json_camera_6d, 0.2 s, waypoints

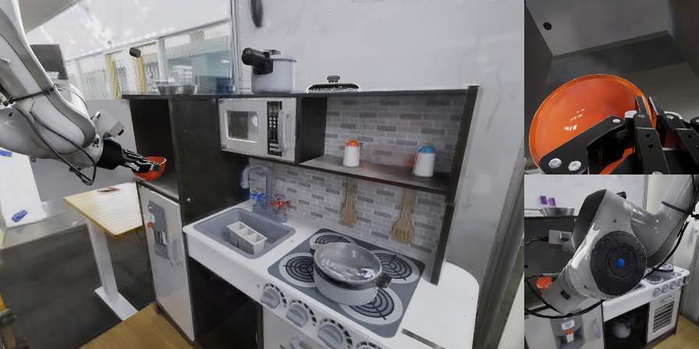R -321 -24 773, 59 21 78, 68 40 -62, 8. Camera 360, -1 -96 -29
{"arm": {"position": [-0.321, -0.024, 0.773], "rotation": [0.438, -0.894, -0.095, 0.678, 0.398, -0.618], "gripper": 0.008}}

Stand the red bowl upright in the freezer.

{"arm": {"position": [-0.275, -0.020, 0.831], "rotation": [0.438, -0.897, -0.054, 0.688, 0.373, -0.622], "gripper": 0.000}}
